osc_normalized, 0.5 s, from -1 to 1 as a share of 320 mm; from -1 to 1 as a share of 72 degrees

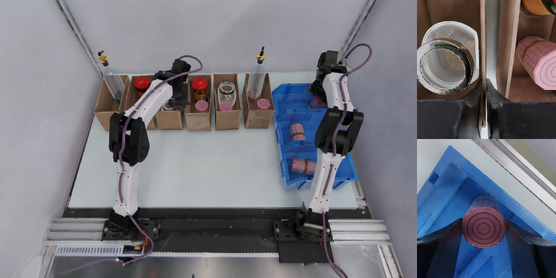R 531 -456 108, 37 -45 -81, -78 -63 0, 56. L 479 146 116, 45 1 -89, 1 -100 -1, 3. Camera -170 7 951, 51 2 -86, 1 -100 -2

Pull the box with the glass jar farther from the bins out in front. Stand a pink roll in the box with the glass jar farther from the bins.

[-0.032, 0.017, 0.211, -0.009, -0.070, 0.005, 0.00, -0.222, 0.006, 0.035, -0.009, -0.012, 0.013, 1.00]
